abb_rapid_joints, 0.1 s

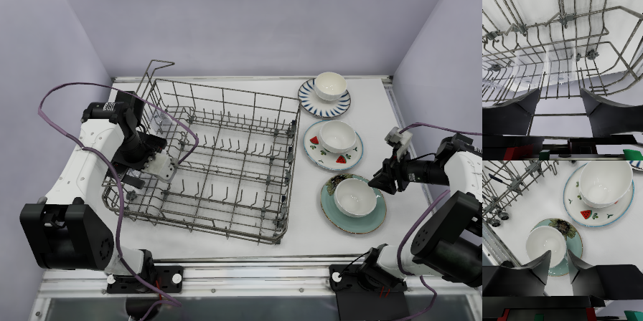R joints -34 81 57 -64 -51 -75, 248 -339 127, 44 63 -64, 71 -68 -18, 36. L joints -2 85 77 -78 -4 109, 278 343 168, 7 6 -100, -94 35 -4, 88. Camera -111 44 856, 50 0 -87, -1 -100 0
T_ROB_R: MoveAbsJ [-34.2,81.1,57.0,-64.3,-50.7,-75.2], vmax, fine, tool0;
T_ROB_R: g_MoveTo 35.9;
T_ROB_L: MoveAbsJ [-1.6,85.1,77.0,-78.2,-3.8,108.7], vmax, fine, tool0;
T_ROB_L: g_MoveTo 87.8;

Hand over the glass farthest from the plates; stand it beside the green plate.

T_ROB_L: MoveAbsJ [-1.8,85.4,71.5,-72.8,-4.0,108.3], vmax, fine, tool0;
T_ROB_L: g_MoveTo 88.4;
